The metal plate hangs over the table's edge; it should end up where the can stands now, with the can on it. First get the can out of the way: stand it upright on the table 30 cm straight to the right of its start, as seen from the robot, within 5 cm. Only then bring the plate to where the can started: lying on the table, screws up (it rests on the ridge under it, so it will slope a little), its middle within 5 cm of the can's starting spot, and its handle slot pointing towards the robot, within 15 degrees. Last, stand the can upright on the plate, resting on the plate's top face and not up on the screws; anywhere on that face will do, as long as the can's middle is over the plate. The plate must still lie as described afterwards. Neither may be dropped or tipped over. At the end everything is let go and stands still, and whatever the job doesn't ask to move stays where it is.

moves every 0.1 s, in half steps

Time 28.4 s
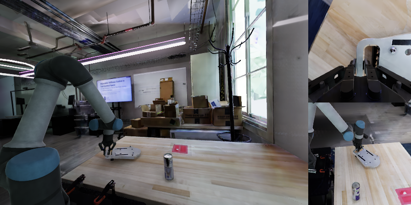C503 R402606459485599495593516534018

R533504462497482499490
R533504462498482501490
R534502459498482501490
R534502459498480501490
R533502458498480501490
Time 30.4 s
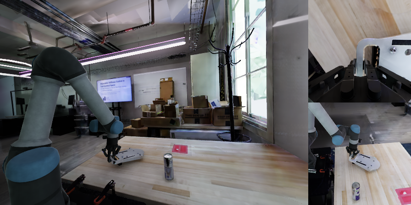C503 R419606438489599490572515567018

R519502453498482501490
R519502451498482501490
R519504451498480501490
R518504454498482501490
R518504454498482501490
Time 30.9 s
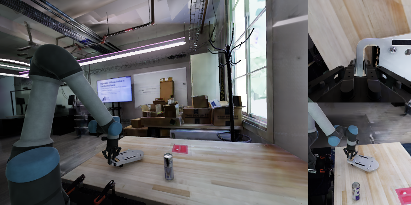C503 R423606430490599489565515575018

R517504452498482501490
R517502452498482501490
R516502450498482501490
R516502450500482500490
R515504453500484500490
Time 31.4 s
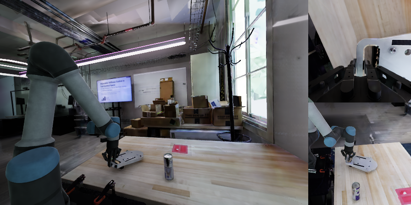C503 R426606424491599488557515581018

R515504453498484501490
R515504453498484501490
R515502453498484501490
R516502450498484501490
R516502450498484501490
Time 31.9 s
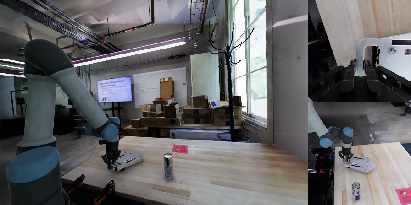C503 R428606417492599487550515585018

R515502453498486501490
R515502453497486499490
R514504451497486499490
R514504451498486501490
R513504454498486501490
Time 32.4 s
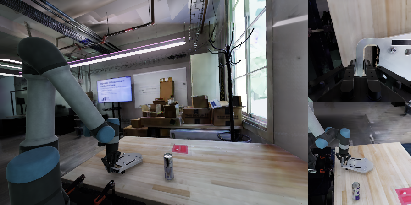C503 R431606410493599486544515589018

R514502455498486501490
R511502459498488501490
R510502462498490501490
R508502465498490501490
R509502467498492501490
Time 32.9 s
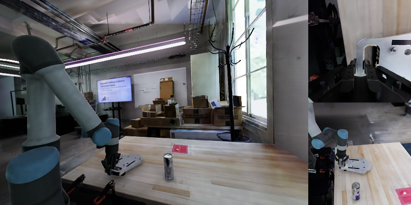C503 R433606405494599486538515591018

R508504470498492501490
R507504472498492501490
R506504475498494501490
R505502478
R503502479498496501490
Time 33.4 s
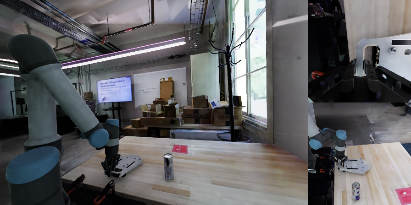C503 R434606402495599486534515593018

R504502480
R502502481498496501490
R503504483
R501504484498496501490
R502504486
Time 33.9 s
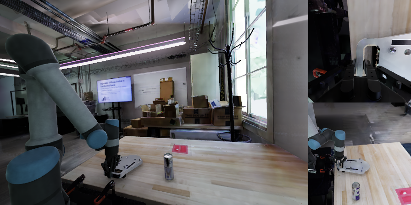C503 R435606400495599486533515593018

R502502486
R500502487498496501490
R500502487
R500502487
R501504488
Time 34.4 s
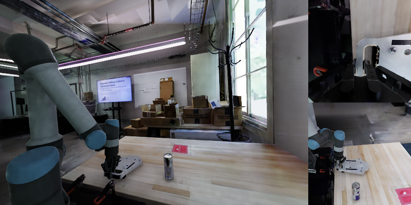C503 R436606398496599486531515594018

R501504488
R499504489498498501490
R499504489
R500502487
R498502487
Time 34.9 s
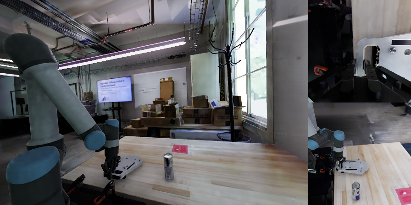C503 R436606397496599486530515594018

R499502489
R498502492
R497504495
R497504495
R497504495
R497504495
R498502496
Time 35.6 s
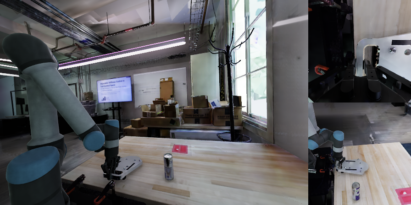C503 R437606396496599485530515594018

R498502496
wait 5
R498510501504498500490
R497520499510498497490
R499524498510498497490
R499522498510498497490
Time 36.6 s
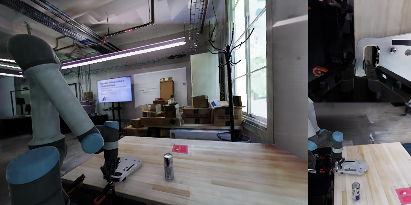C503 R436608395496599487530514595018

R500518500508498498490
R498514501505500497490
R499510503
R499506503504500498490
R499504503504500498514
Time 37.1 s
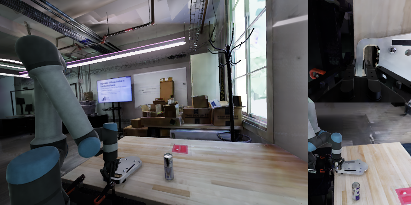C503 R436610395497599489530511595018

R499502503504500498507
R501500502502500499507
R502500504502500499507
R502500504502500499506
hold
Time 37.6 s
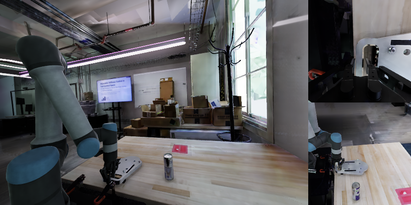C503 R436610395498600491530510595025

hold
hold
hold
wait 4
R499490498
R499480498
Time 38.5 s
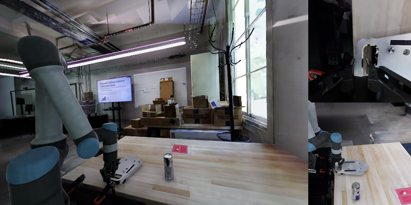C503 R436610396498600491530509595026

R500468500
R504458503
R504452505
R505450506
R504460505
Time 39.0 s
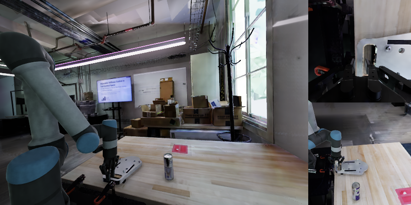C503 R436605395497600491530510595026

R503460507500500500540
R503458507500500500540
R503454507500500500540
R503450507500500500540
R503460507502500499540
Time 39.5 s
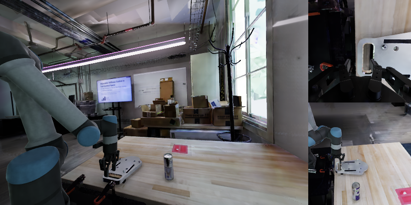C503 R436599396496599490530510595056

R503472505502500499536
R503482505502500499522
R504490503501500497519
R504492503501500497513
R504496503
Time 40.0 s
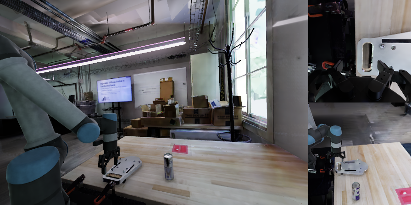C503 R436596396497600491530510595085

R503498501
R501500502
hold
hold
hold
hold
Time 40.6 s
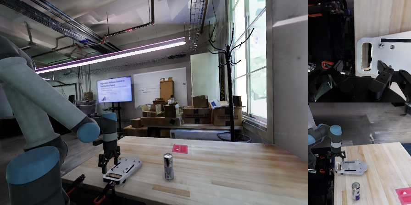C503 R437596397498600491530509595085

hold
R516496506
R561480521501500502500
R631462541504500500500
R710442559507500501500
R784430563511500499500
R739444549509500500500
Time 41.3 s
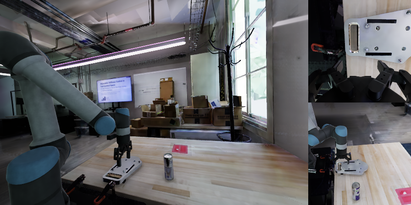C503 R454591402498600493530508595085

R773446537509500500500
R700462519506500499500
R732464508508498498500
R749466496507498497500
R700476492505498497500
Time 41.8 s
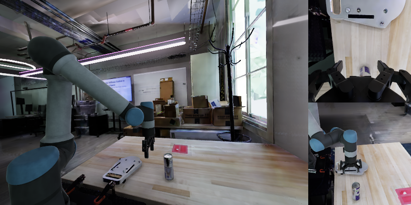C503 R495583407499600497530503595085

R694480484505500497500
R652486480
R606492485
R567496488
R534498492
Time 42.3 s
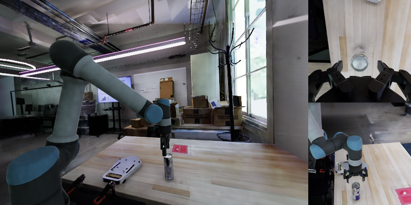C503 R516581405500600499530501595085

R515500495
R507500497
hold
hold
hold
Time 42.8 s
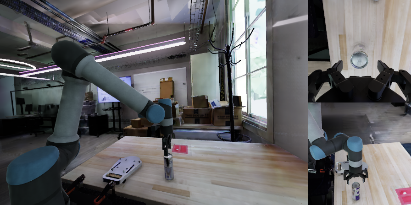C503 R518581405500600499530501595085

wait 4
R500512500
R499524498
R498534496
R498532496
R498538496500500500492
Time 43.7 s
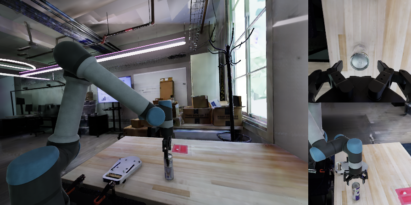C503 R518584404500600500530500595085

R499540498500500500492
R499544498500500500492
R499538498
R499532498500500500493
R497526499500500500495
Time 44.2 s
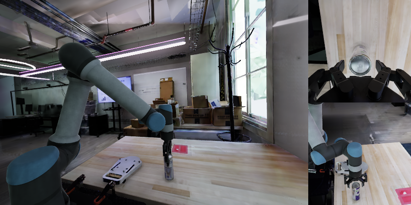C503 R518589404500600500530500595077

R498520501500500500491
R498514501500500500491
R498510501500500500460
R498506501500500500460
R498504501500500500460
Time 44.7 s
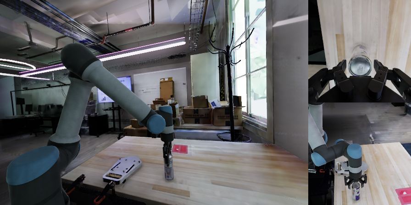C503 R518591404500600500530500595068

R498504501500500500460
R498502501500500500460
R497500499500500500460
R497500499500500500460
R497500499500500500460
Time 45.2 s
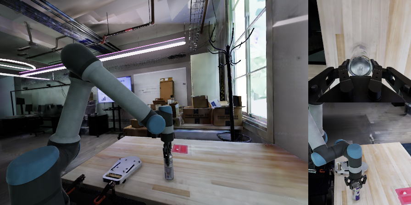C503 R518591404500600500530500595050

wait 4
R497488499
R497476499
R497464499
R500454500
R503446501
R503444501
